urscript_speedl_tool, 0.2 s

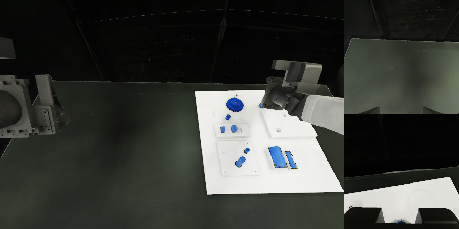R 329 501 388, 13 63 77, 99 0 -17, 12. L -264 305 194, 0 67 75, 100 -1 1, 73. Camera 539, -1 83 56, 100 2 0

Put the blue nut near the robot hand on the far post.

speedl(in_tool([0.114, -0.071, -0.067, -0.07, 0.34, 0.03]), a=5) # right
rq_move(255) # right
speedl(in_tool([0.000, 0.000, 0.000, 0.00, 0.00, 0.00]), a=5) # left
rq_move(5) # left
